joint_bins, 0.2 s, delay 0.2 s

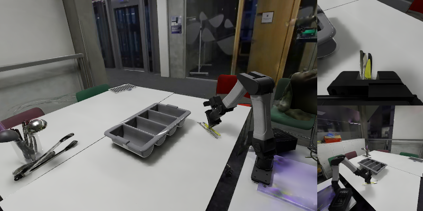R joints -35 107 49 12 5 4, 335 -245 24, 52 -46 -72, -65 -76 1, 10. Camera 14 753 646, 55 -73 -41, -81 -58 -5

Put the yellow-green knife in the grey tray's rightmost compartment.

132 131 152 112 120 122 0
